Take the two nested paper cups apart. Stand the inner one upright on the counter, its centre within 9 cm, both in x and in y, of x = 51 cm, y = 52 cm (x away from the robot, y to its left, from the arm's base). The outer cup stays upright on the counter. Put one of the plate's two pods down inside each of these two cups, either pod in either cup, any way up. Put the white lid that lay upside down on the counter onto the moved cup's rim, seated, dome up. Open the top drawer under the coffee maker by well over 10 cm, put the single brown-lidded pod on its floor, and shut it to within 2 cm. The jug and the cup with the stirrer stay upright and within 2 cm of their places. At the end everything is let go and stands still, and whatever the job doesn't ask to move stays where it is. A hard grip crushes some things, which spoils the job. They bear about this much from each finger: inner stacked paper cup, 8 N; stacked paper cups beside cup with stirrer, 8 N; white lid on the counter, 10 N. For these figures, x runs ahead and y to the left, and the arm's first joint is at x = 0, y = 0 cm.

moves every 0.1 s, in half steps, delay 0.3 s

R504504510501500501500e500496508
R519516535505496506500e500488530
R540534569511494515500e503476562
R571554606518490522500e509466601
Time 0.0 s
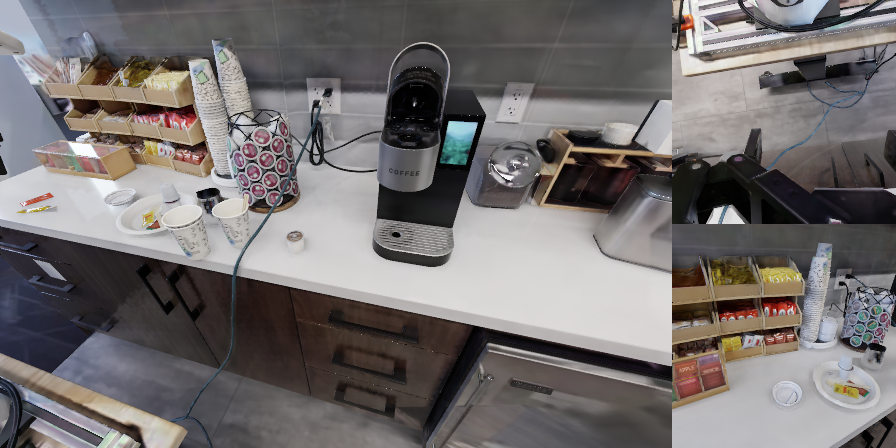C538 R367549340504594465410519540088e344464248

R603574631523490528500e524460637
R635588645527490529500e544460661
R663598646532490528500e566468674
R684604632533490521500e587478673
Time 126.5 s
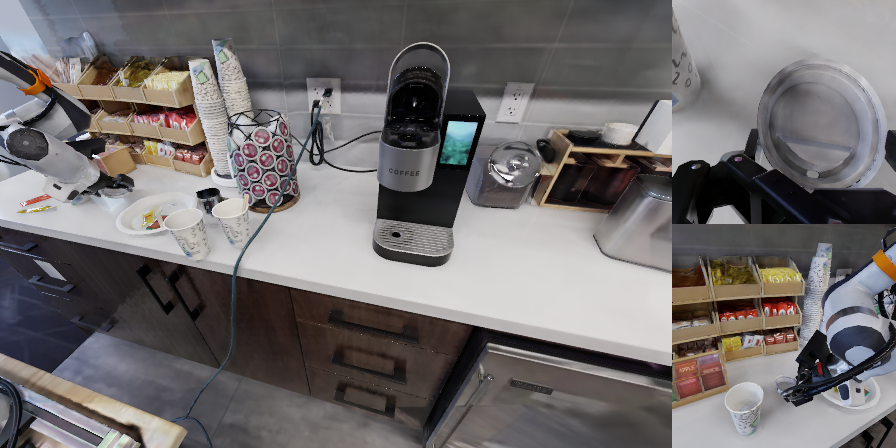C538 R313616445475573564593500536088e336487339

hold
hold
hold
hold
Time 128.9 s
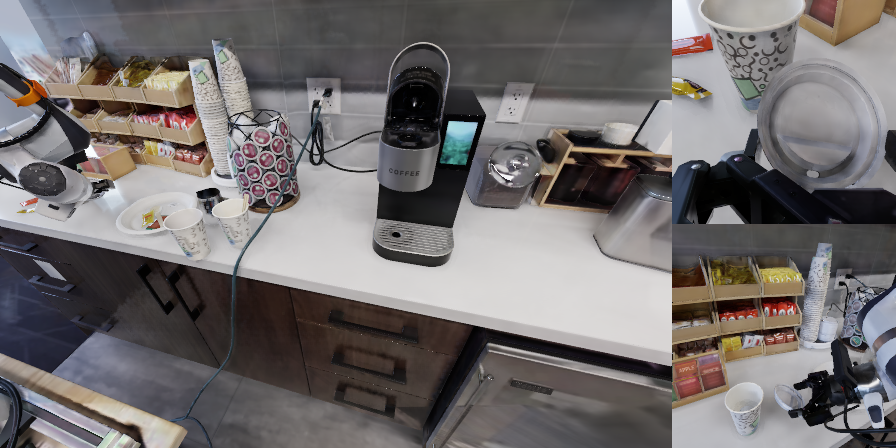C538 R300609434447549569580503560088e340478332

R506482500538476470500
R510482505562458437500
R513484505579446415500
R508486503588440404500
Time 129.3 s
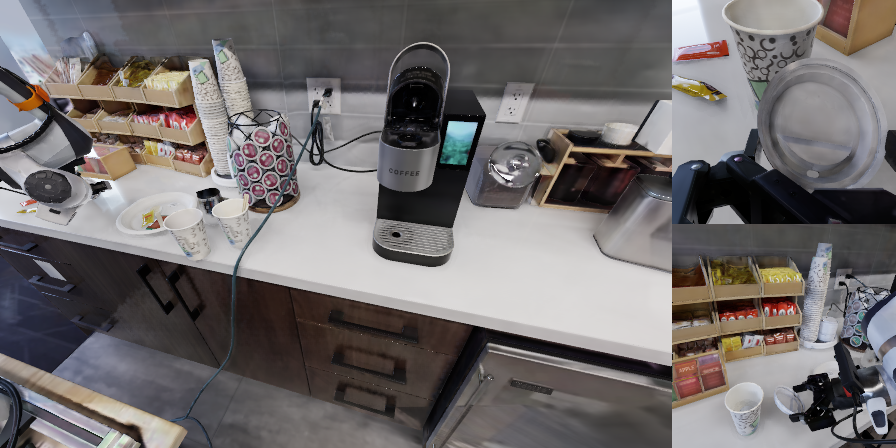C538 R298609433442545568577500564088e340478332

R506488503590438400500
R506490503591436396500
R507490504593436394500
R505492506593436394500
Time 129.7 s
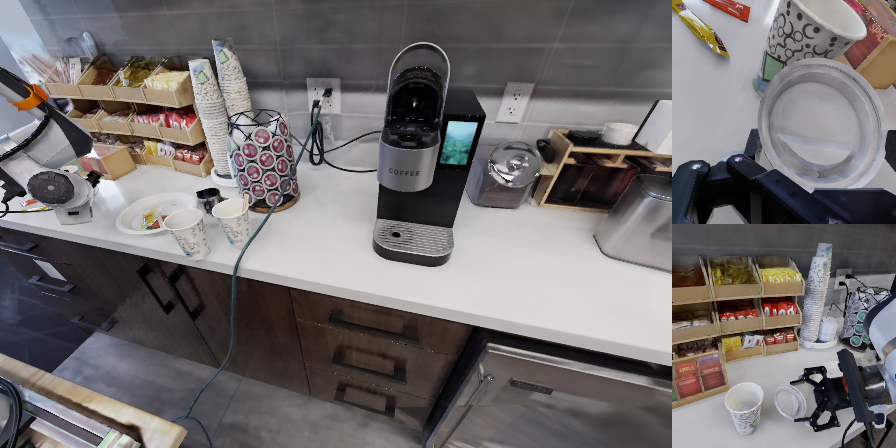C538 R299608433442544568547449572088e338478331

R507494507594436396500
R507496507594436396500
R510498510596436394500
R510500510594436393500
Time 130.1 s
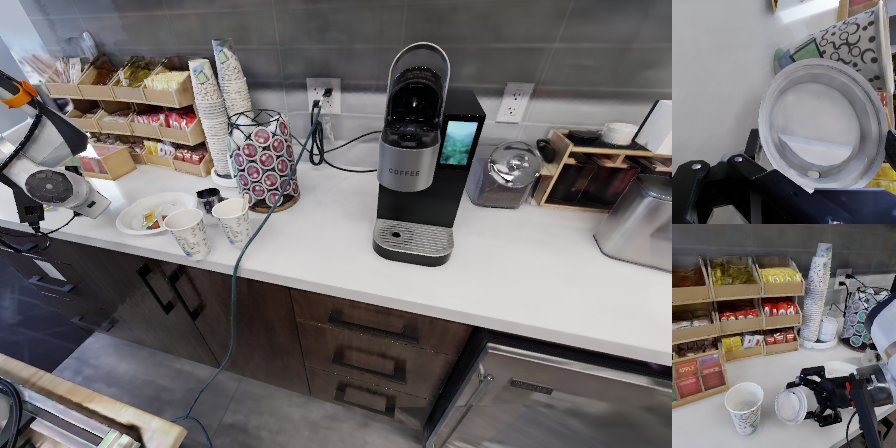C538 R298607432442545568486412546088e334478329

R508500512594436393500e473510498
R507500513594436393500e473510498
R508500514597436393500
R512498516597436393500
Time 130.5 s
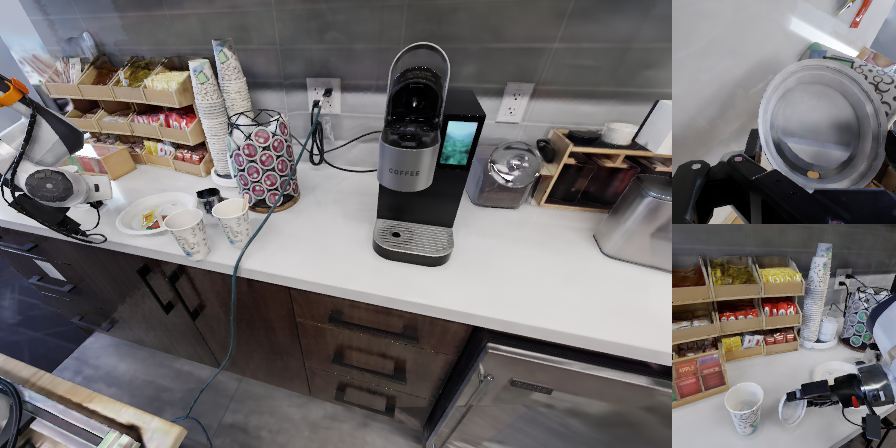C538 R298606431442545568430430485088e329478327

R511500515571456423500
R508500514545476455500
R508498517526490478500
R511496517519496488500
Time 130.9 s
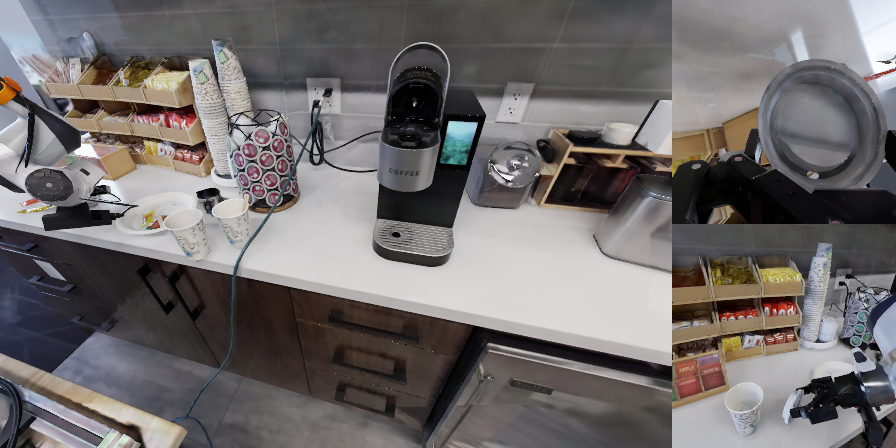C538 R298606431441545568420479444088e326479326

R512494519514500492500
R512494519513500493500
R508496514510500496500
R504498510506500497500
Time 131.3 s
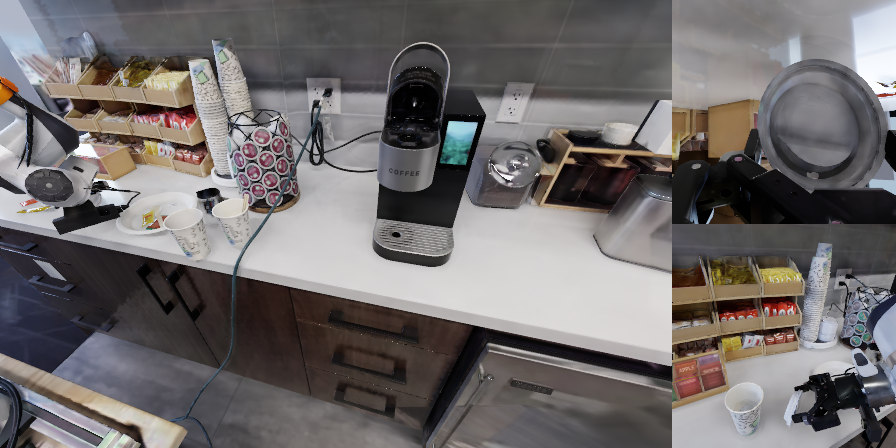C538 R298607431441545568423495436088e325479326

R501500507
R498500504
R498500504
R498500504
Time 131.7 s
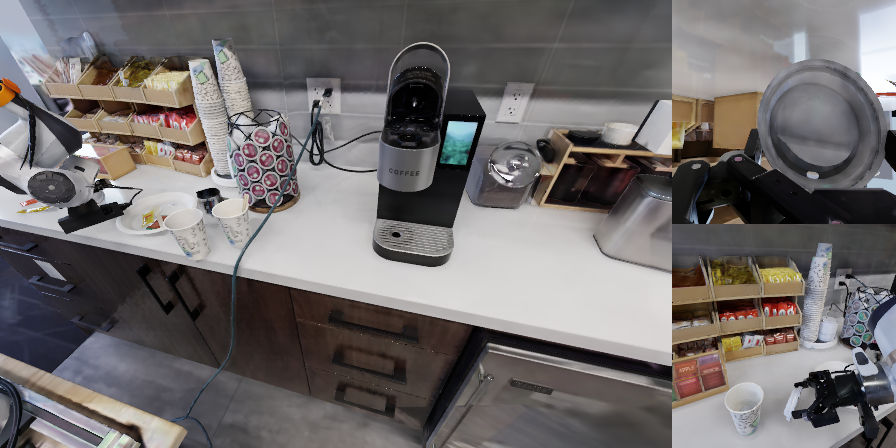C538 R299606432442543570423500436088e324480326

R498500504
hold
hold
hold
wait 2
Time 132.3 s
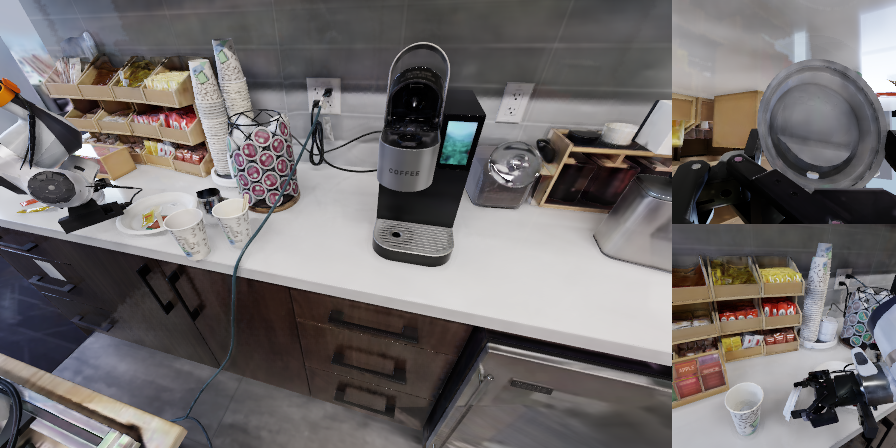C538 R299606433442543570423500436088e324480326

R501510499501500501500
R503520497
R507524490
R513526485499500499500e479514501
R518522478497500497500e480508494
R521516472496500496500
R518514467493500496500
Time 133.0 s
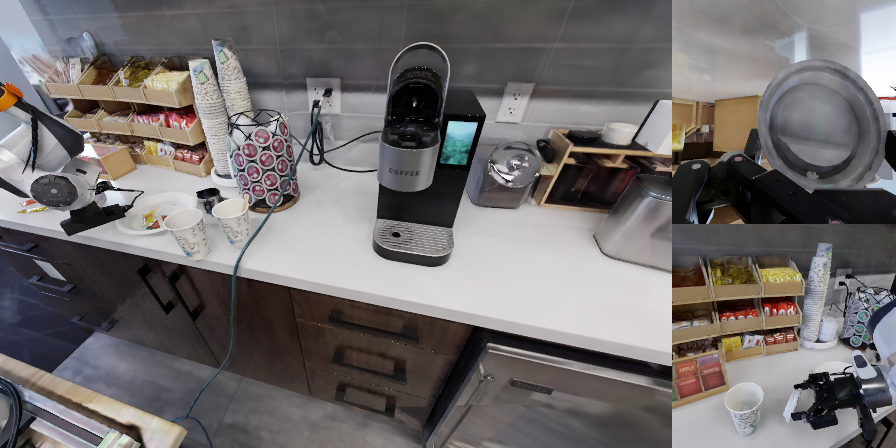C538 R299609433442543570423500436088e322481327

R518514464492500497500
R518518461485500492500
R518520461478500488500e484492477
R511514468481498488500e482492475
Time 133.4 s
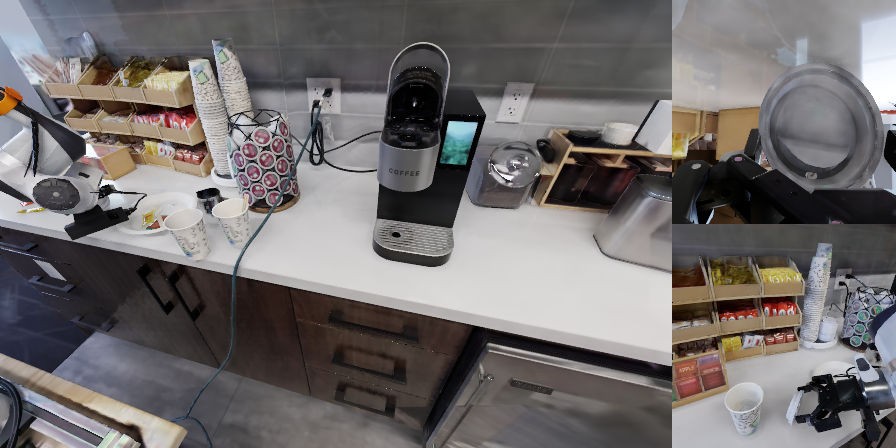C538 R302612430444545569423502436088e320483326

R505514470479498487500
R504518469478498485500
R507522472477498484500
R506512483482498489500
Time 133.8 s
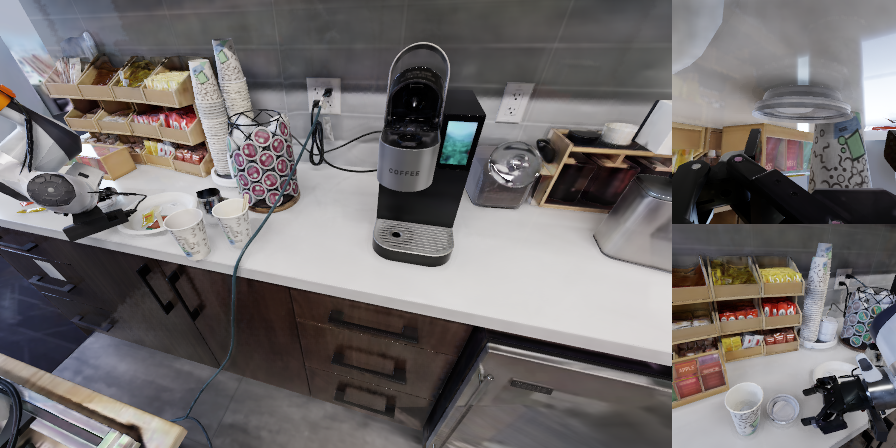C538 R305614428447552567422502437088e318482325

R508510488481500488500
R508512488477500484500
R506516486474500481500
R499510490481498485500
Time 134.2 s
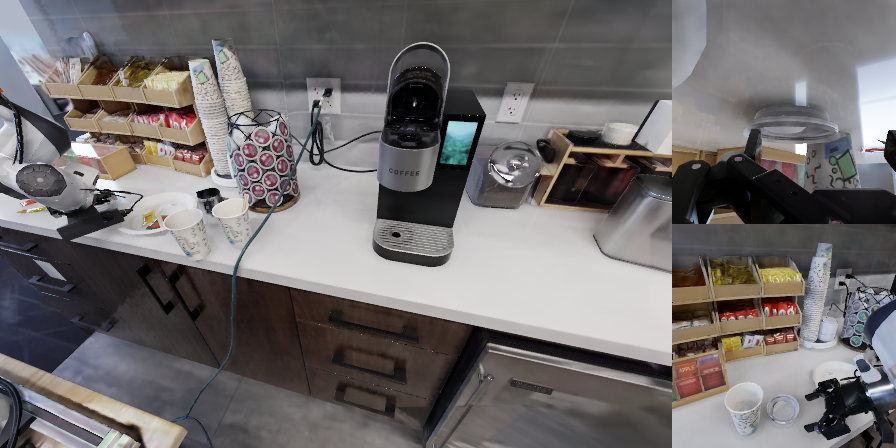C538 R305617425450561562423501437088e316482323

R497506491486498491500
R502504493492500494500
R504506493493500496500
R504504493494500497500
